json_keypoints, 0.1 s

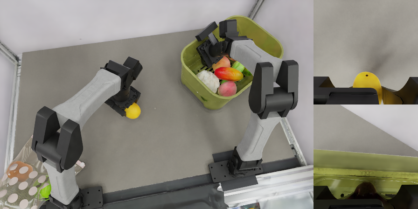R 473 -324 48, 53 23 -82, 52 -85 9, 47. L 296 57 67, 10 15 -98, 69 -73 -4, 58. Camera -10 10 826, 37 -8 -92, -19 -98 1
{"right": {"points": [409.6, -352.1, 145.5, 455.7, -295.6, 44.5, 490.6, -352.4, 50.9]}, "left": {"points": [284.4, 39.8, 185.0, 322.9, 29.1, 65.4, 269.6, 85.7, 68.5]}}

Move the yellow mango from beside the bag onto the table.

{"right": {"points": [409.5, -352.0, 145.5, 467.2, -314.3, 46.6, 479.1, -333.7, 48.8]}, "left": {"points": [281.3, 18.5, 177.9, 309.9, 22.9, 59.9, 283.3, 49.7, 60.5]}}
